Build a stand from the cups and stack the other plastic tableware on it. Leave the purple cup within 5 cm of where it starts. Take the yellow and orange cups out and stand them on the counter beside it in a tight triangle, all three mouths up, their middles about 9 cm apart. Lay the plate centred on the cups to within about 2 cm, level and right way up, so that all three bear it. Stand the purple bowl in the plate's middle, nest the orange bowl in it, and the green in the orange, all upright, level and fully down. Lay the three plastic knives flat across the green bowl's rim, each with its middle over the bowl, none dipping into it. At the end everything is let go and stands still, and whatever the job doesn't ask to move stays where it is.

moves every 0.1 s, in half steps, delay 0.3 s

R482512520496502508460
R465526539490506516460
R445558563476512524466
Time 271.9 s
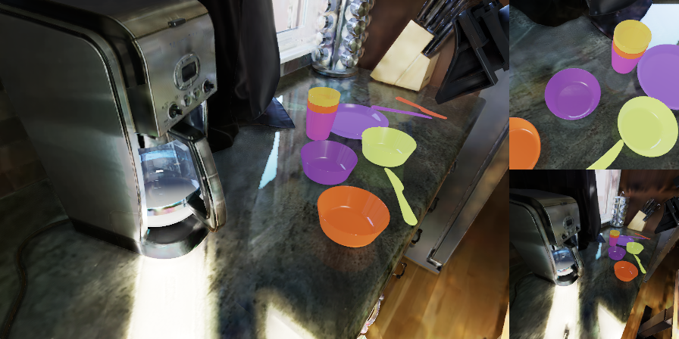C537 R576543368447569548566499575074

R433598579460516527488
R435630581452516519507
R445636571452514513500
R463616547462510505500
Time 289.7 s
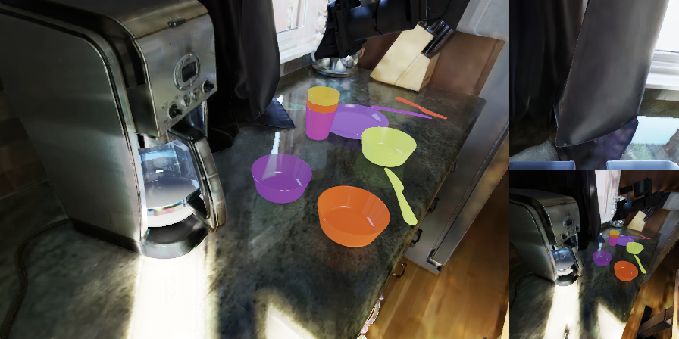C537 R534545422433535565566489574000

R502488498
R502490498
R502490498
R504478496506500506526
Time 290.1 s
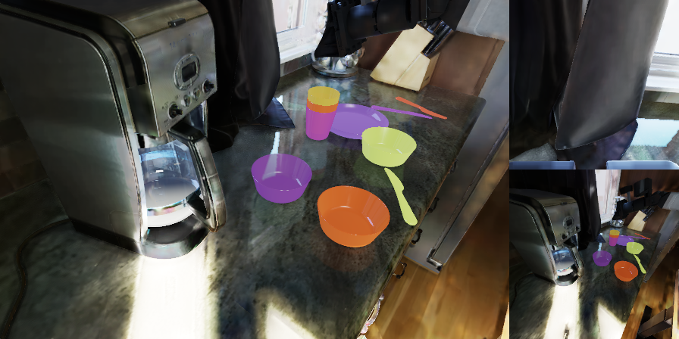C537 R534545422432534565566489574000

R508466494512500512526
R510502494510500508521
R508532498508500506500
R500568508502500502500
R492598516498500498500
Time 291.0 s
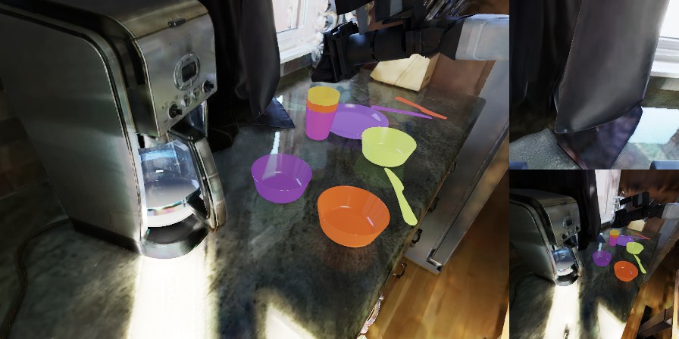C537 R535558421432535565566489574025

R492564510492500492500
R494556508492500492500
R496548506494500494500
R496544506494500494500
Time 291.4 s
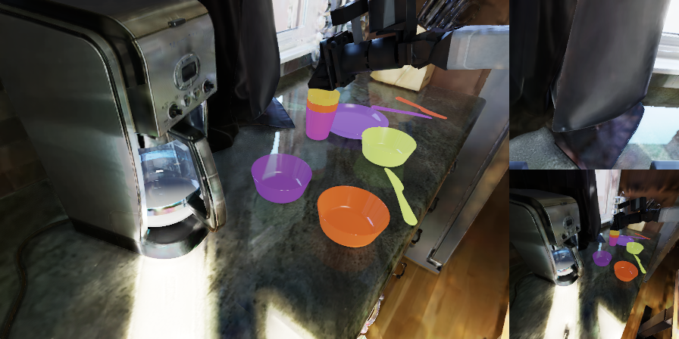C537 R534561423432534565566489574025

R496544506494500494500
R496542506494500494500
R496540504494500494500
R498526502
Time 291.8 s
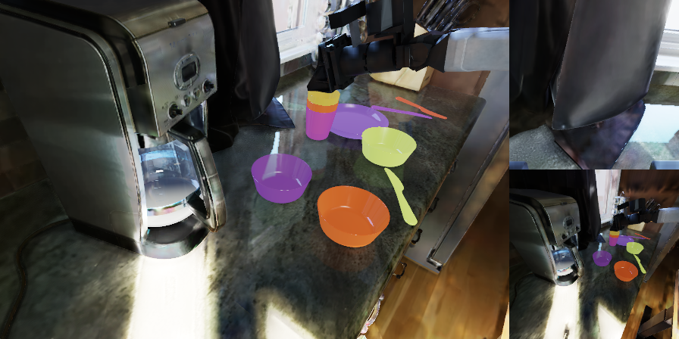C537 R534563423432534565566489574025

R500510500
hold
R502496500
R502496500
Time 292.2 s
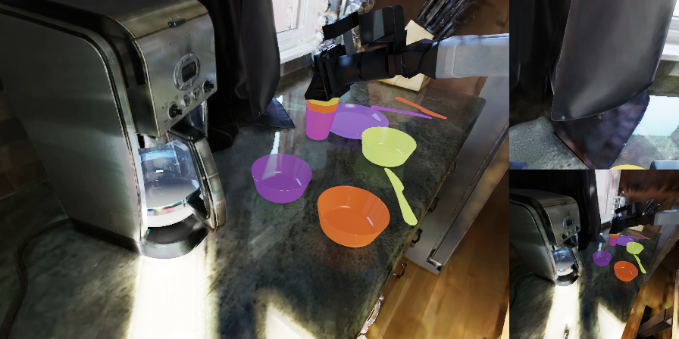C537 R533569424433538564566489575025

R502496500
R502496500
R502496500
R502496500
R502496500
R500496498
R500496498
R500498498
R498502498
R498500498502500500474
R498500500502500500474
R498502498502500500488
R498500498
R498500500
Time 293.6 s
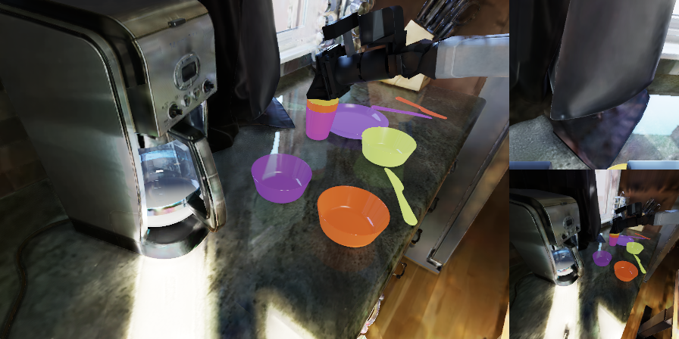C537 R533569424433538564566489575007

R500502500
R500502500
R500502500
hold
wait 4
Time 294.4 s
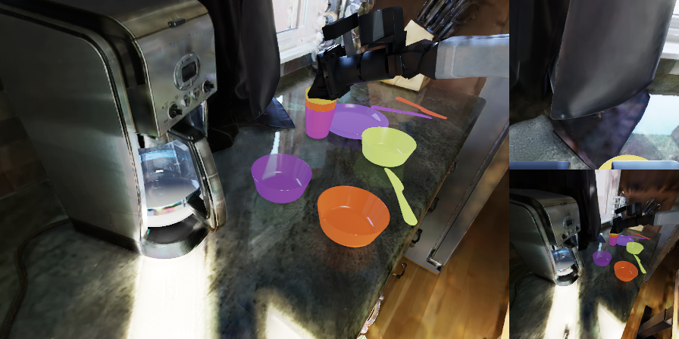C537 R533569424433538564566489575002

hold
hold
hold
R502468496500502502498
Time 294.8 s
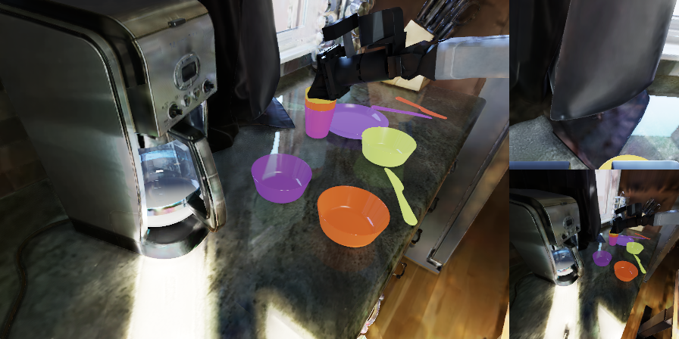C537 R533569424433537564566489575002

R504436494502500502498
R506430492500500500498
R508424492498500498498
R508418492498500498498
R508422492496500496498
R508426492
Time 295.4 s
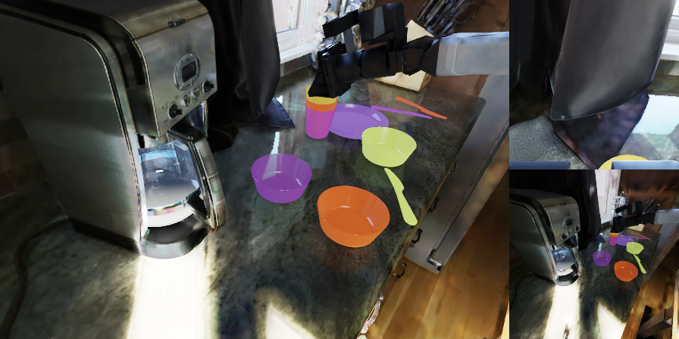C537 R534567423434539564566489575002

R506434492494500496498
R504452496496500496498
R500468498496500498498
R502494498494500496498
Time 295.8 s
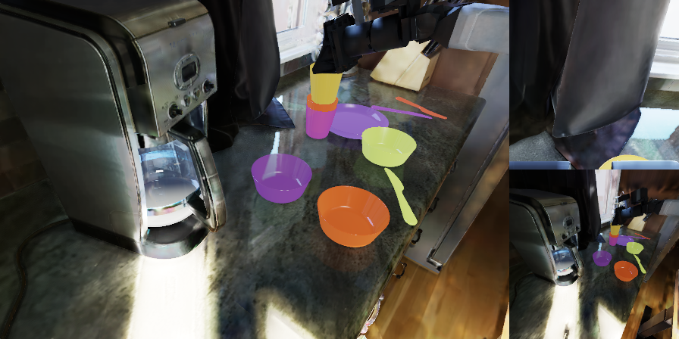C537 R534554423433537564566489575002

R500508500494500494498
R498512500494500496498
R498508502
R498504502
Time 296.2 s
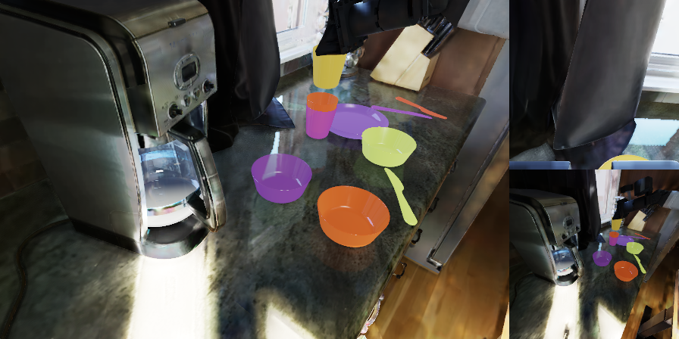C537 R534544423433535565566489574002

R498502502
R496500502
hold
hold
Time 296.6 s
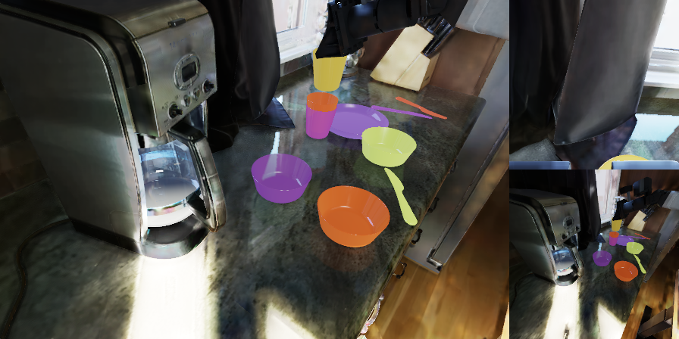C537 R534545423433537564566489575002

hold
hold
hold
hold
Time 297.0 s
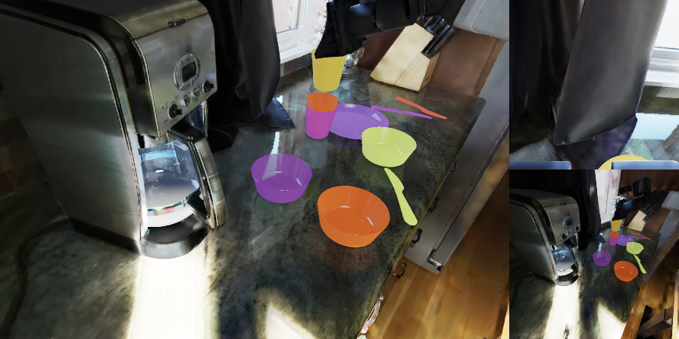C537 R534546423433538564566489575002

R478474472502502504498
R455452447504502508498
R451432435506506516498
R453424433506508520498
R457458443506506522498
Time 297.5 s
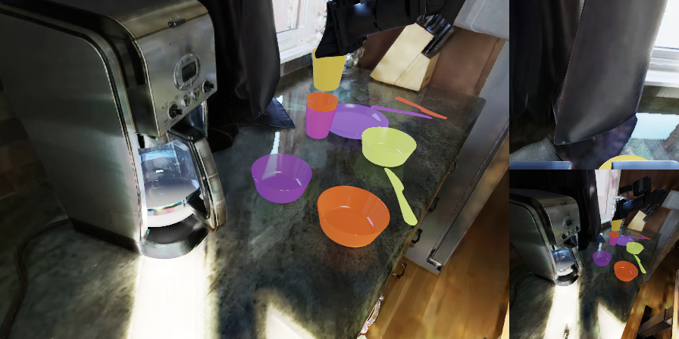C537 R534545423433538564566489575002

R461470457512506526498
R467518469512504526498
R474548482514504526498
R480568486512502522498
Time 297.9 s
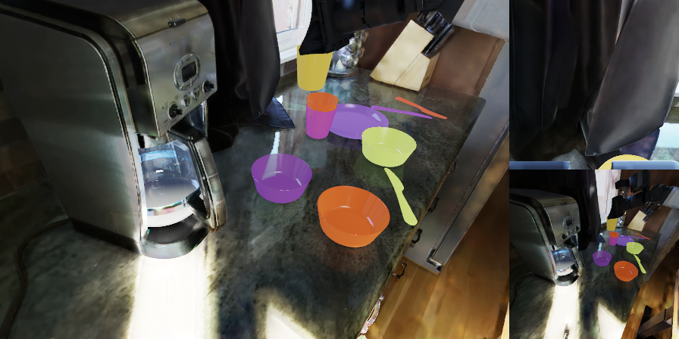C537 R523541411431534564565491575002

R484572494512502518498
R490556498510502514498
R490546500508502512498
R492530502506502510498
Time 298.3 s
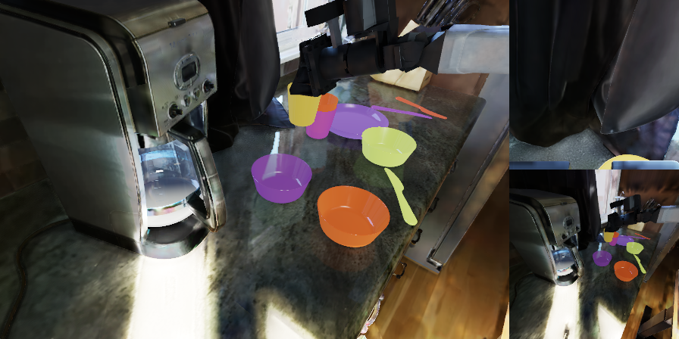C537 R520563407432537563566492575002

R498536500502502506498
R500530500
R500526498
R498520500
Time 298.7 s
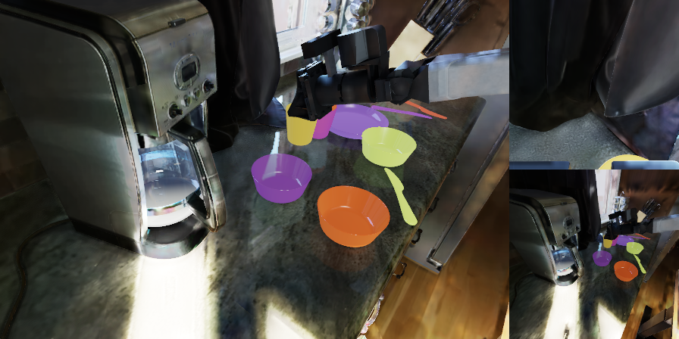C537 R520573407432536564566492575002

R500514500
R500514500
R500516498
R500514498
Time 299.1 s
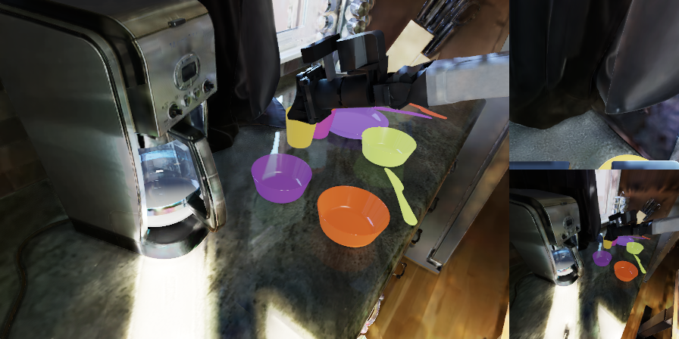C537 R520574407432536564566492575002

R500506500
hold
R498496500
hold
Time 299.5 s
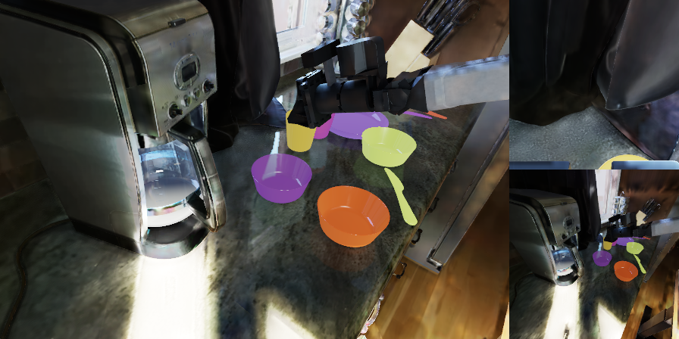C537 R521577407432536564566493575002

hold
hold
hold
hold
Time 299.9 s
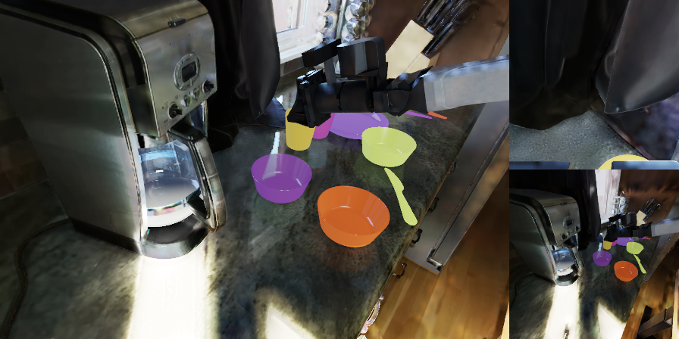C537 R520576407432534565567493574002

hold
R500484496502498500524
R502466496504498504524
R504450494506500506520
R506436494508500508500
R508420492508500510500
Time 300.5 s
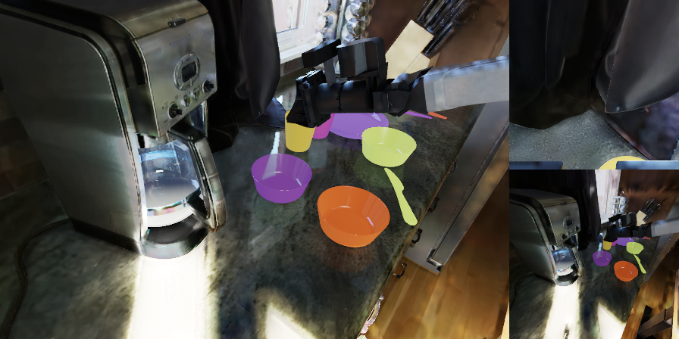C537 R520576407432534564567493574016

R512406492510500514500
R526394496510504516500
R538388499510508516500
R574404507498528514500
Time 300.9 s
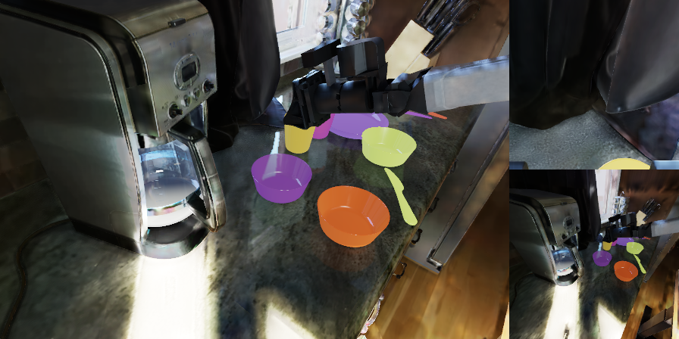C537 R520575407431534565567493574025

R604428512486548512500
R628444516476566512500
R642456524470578510500
R644462526468580511500
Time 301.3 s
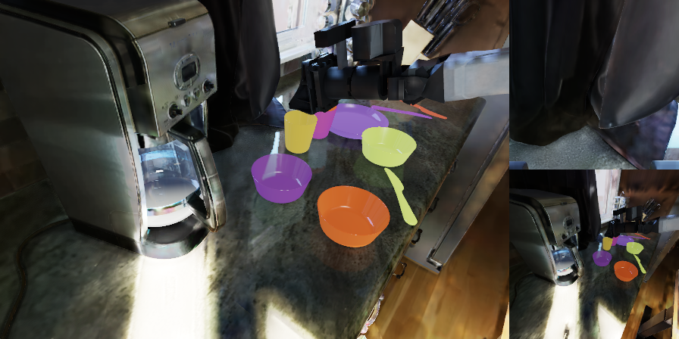C537 R523565406433528569571496570025

R638462524470576510500
R620448520478562512500
R604434514486550512500
R584456511490534506500
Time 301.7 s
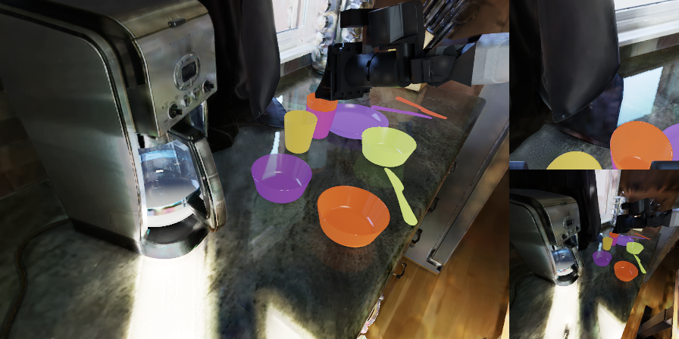C537 R539562409458535584590507543025

R566480509490522500500
R548484505494512498500
R536478501496508500500
R528472500
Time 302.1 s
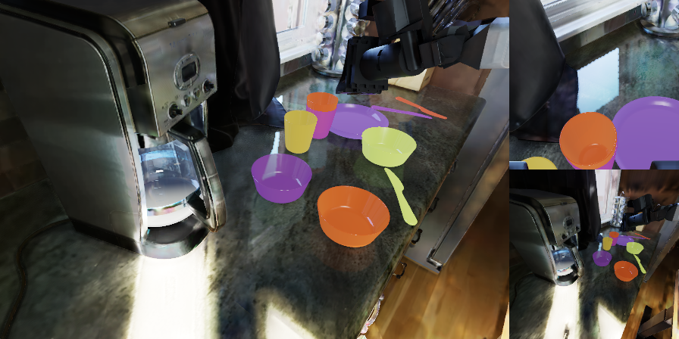C537 R550561412476542588597512520025

R524472500
R524470500
R524470500
R522468500
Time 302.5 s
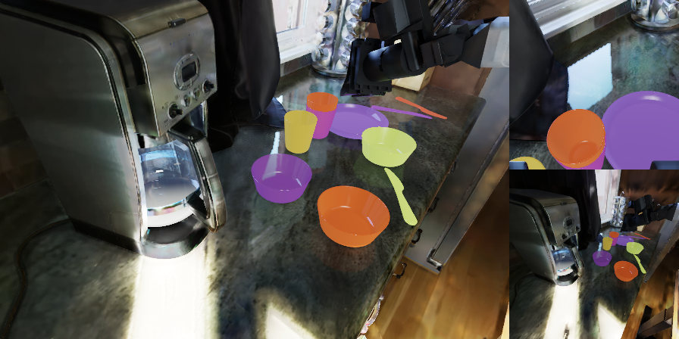C537 R552563413479543588598512517025

R516464500
R508464500504500504500
R500472500
R498490500
